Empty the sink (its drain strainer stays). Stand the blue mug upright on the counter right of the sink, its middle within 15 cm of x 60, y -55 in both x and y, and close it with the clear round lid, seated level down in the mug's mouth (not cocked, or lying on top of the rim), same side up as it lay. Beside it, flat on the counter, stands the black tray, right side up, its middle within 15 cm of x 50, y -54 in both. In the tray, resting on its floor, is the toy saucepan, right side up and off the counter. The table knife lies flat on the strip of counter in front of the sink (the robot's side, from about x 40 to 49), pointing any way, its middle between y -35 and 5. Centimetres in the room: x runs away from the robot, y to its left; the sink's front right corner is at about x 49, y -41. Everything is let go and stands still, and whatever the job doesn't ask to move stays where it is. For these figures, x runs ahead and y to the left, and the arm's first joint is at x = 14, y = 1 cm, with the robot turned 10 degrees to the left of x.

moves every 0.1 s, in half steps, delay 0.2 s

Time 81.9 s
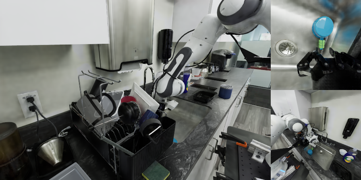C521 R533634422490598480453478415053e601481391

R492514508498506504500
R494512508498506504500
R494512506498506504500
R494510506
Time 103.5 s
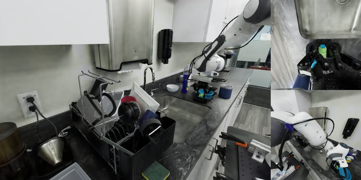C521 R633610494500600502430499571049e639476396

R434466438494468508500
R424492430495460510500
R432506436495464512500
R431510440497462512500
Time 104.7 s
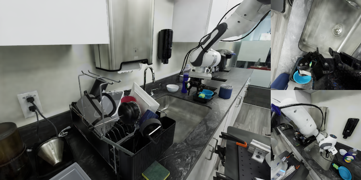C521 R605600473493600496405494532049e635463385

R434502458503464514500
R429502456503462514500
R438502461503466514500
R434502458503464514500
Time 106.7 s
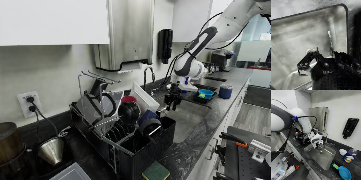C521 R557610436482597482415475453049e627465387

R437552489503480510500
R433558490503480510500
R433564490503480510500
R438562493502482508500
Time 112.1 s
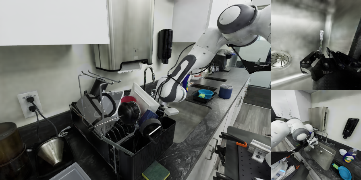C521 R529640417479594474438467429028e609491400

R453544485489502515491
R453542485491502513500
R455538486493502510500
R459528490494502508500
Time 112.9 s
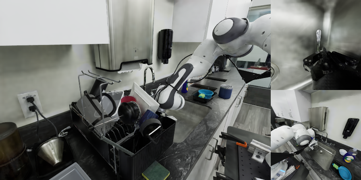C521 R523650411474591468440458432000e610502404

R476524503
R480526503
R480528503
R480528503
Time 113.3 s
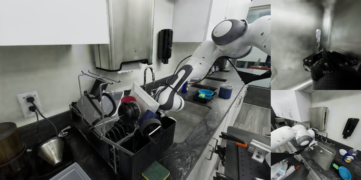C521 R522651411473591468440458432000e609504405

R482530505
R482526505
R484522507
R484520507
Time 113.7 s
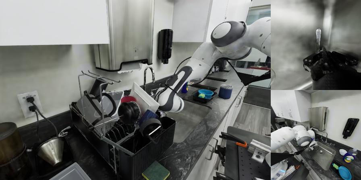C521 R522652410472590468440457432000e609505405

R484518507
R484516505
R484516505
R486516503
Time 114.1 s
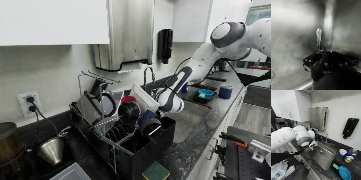C521 R522653411472590468440457432000e609506405

R490512503
R494508502
R496506498
R498506496
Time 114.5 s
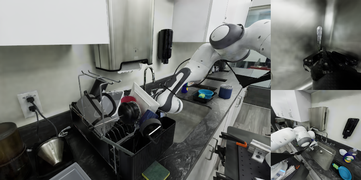C521 R520654411471590468440457432000e608508405

R500506494
R500506494
R506506502
R513506509
R519506517
R525504523
R529506522
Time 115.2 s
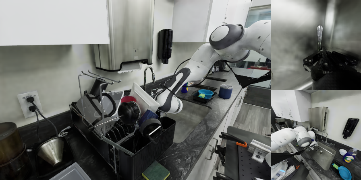C521 R520654412471590468441457432000e608508405

R533510524
R533506524
R538502526
R537506524
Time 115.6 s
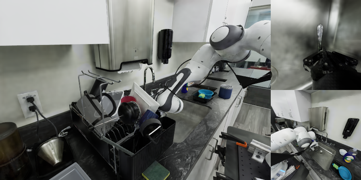C521 R522655416470590469440457432000e609509406

R535508520494498498500
R533512516494498496500e521510509
R537510520494498496500
R539506522
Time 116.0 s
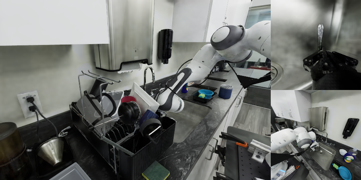C521 R524655419470590469441457432000e611509406

R543504526e531502508
R543506524
R537506516
R526502507
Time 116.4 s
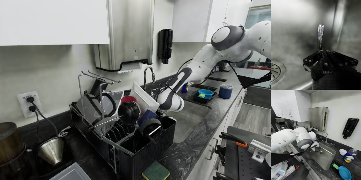C521 R525655420470590469441457432000e612509407

R520506499
R516508495
R500500500500500500500
hold
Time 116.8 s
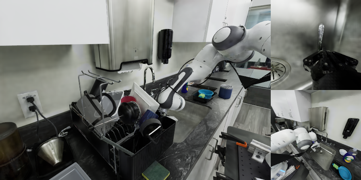C521 R527656423470590469440456433000e613509407

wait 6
R500482500
R500464500
R508454502508500494514
R514444505513500485507
R528440506523498475515
R542440506530498466507
R550442505538498460519
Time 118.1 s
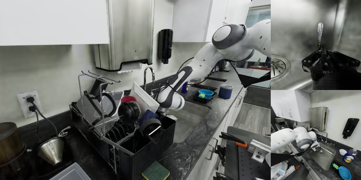C521 R526653424471591471440459432010e611507406

R554442503540500458511
R546448499528500468510
R538456498517502481500
R536466498508504492500
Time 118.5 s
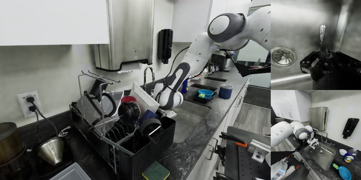C521 R530650425487598486436481425028e599496398

R540478502504504494500
R538484500502504496500
R530484494
R522482493
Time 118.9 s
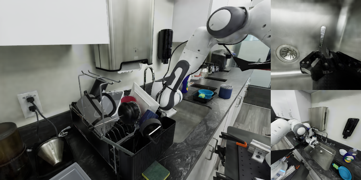C521 R531647426492599491436488424029e595491393

R512484491
R504488494
R498494494
R494500496
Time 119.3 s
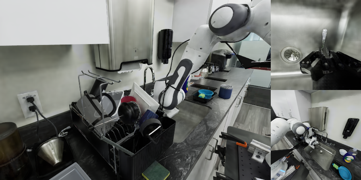C521 R535645426494599492434490425029e596489393

R494504498
R494504500
R496504502
R498506502
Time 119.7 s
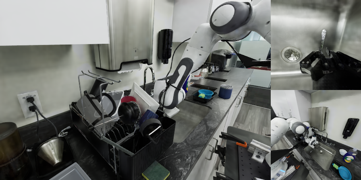C521 R535644425494599492434490425029e597488392

R498506502
R498506502
R496506500
R496506500
R496504502
R496504504
R496502504
R498502504
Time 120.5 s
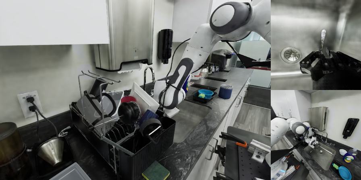C521 R534644425493599492434489425029e597488393

hold
hold
hold
hold
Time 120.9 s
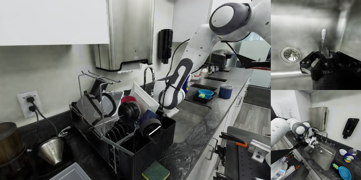C521 R534645425493599492434489425029e597489393

hold
R502512498500502500500
R500524496500506500500
R500534496500510500500
R496542496502514500500
R496538500502514500500
R496534502504510500500
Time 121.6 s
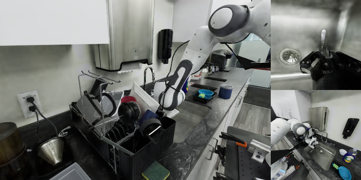C521 R534647424493599491434489426029e596490393

R494526504504508500500
R494520506504506500500
R496516506504506500500
R496516506504504500500
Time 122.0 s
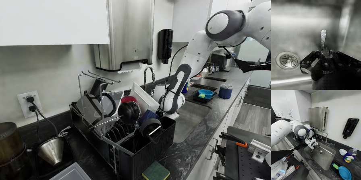C521 R534652423493599490431488429029e595494395

R498516506504504498500
R498516506504504498500
R498516506504504498500
R498516506504504500500
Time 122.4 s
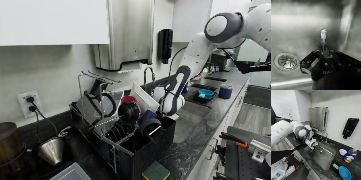C521 R534654423492599490431488429029e594496395

R498516506504504500500
R498518506504504500500
R498514506504504500500
R498510506504504498500
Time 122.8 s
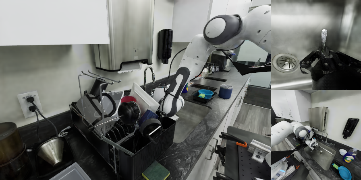C521 R534656423492599490430488429029e594498395

R498510504504504498472
R500510504504504498472
R500510502504504498474
R500510500504504498483
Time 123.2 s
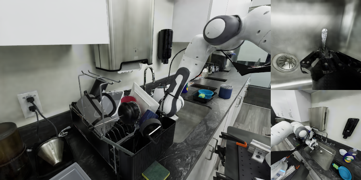C521 R533656424492599491430488429022e594498395

R500510500504504500486
R502510500502502500486
R502510500502502500486
R502510500
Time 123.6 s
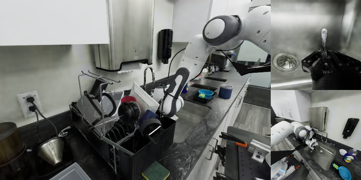C521 R533656424493599492430489429014e593498395

R502510500
R502510498
R502510500
R502510500
R502510500
R502510498
R502510498
R502510498
R502510498
R502510498
R502510498
R508480506
R515448511
R525418515502506500490
R537388516502510498490
R558368505500522496490
R578358492498534494490
R595356479496544494490
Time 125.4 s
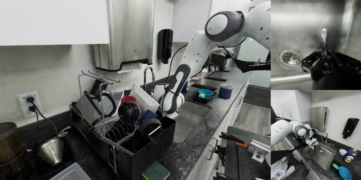C521 R534649428491599494428490431014e595493394

R606356470496550492490
R586390467496538494490
R586390463496540494490
R590388463496544494490
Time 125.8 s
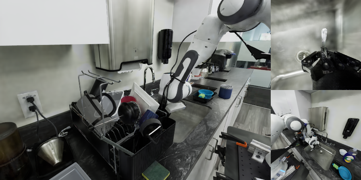C521 R542635430491600496417490446014e601480389

R598386464496552492490
R608382466496554492490
R612394466496554492490
R614406466496554492490
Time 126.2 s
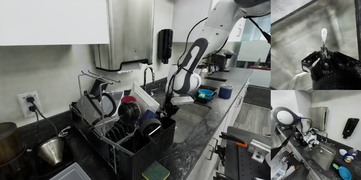C521 R554621429492600497406492468014e608466381

R592430467498542494490
R592444467498542494490
R594452465498544494490
R578462470498536496490
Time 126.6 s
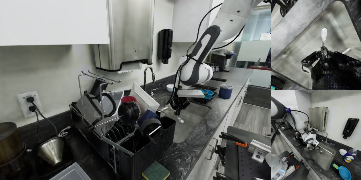C521 R567611427494600499400493493014e615456372

R585466471498538496490
R591470471498544496490
R575476474500536496490
R583480473500538496490
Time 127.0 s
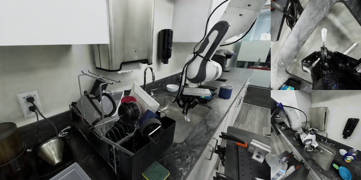C521 R576608425495600499401495510014e618453367

R587484473502542498490
R573484478502536498490
R579486478502540498490
R585486475502544498490
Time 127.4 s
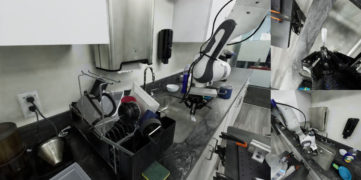C521 R589608423498600498405498531014e622450364

R571486478502536500490
R577488478502538498490
R583490477504542498490
R565488478504534500490
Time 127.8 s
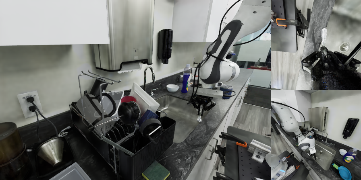C521 R600608422499600498413500549014e624449362

R559496479502530500490
R553502479502528500490
R539516484502522500490
R527526486502514500490
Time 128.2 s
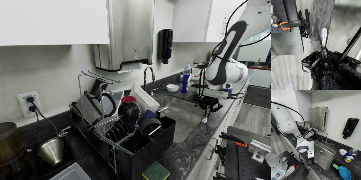C521 R609609420500600499421501562014e626449362

R515524489502508500490
R509528489
R508528492
R506522494
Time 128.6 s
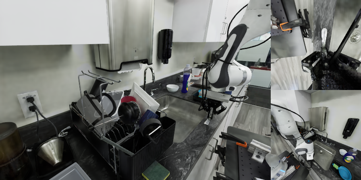C521 R613612419501600500427500568014e626450365

R504518496
R502516498
R500514500
R500514500
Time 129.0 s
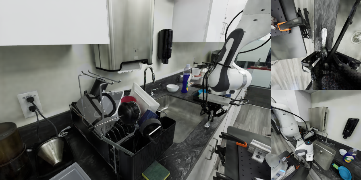C521 R614616418501600500427501569014e625452368

R498516500
R498516500
R498512500
R498506500
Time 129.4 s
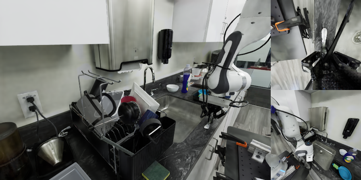C521 R614618418501600500427501569014e625453370

hold
hold
hold
hold
hold
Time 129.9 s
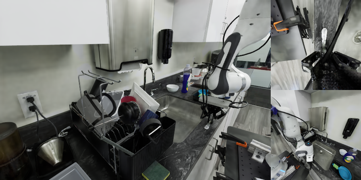C521 R614619418501600500428501569014e624454372

hold
hold
hold
hold
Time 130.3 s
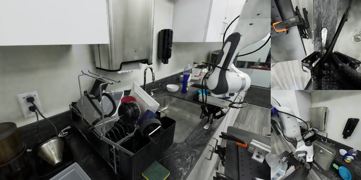C521 R614619418500600500428500570014e625454372

R500502498498500500522
R500502498498500500522
R500502498498500500522
R500500500500500500520
